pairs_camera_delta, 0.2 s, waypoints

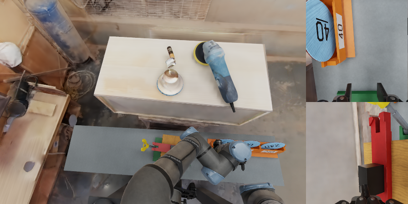R 112 274 800, 18 -62 76, -7 77 64, 0. L 334 289 882, 3 35 94, -13 93 -35, 41. Camera 1770, -3 -35 -94

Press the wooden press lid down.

R: position x=+4 y=-19 z=+8 rotation rx=+0.0 ry=+0.3 rz=+0.8 grip=+1 | L: position x=+0 y=+0 z=+0 rotation rx=+0.1 ry=+0.0 rz=+0.0 grip=+1
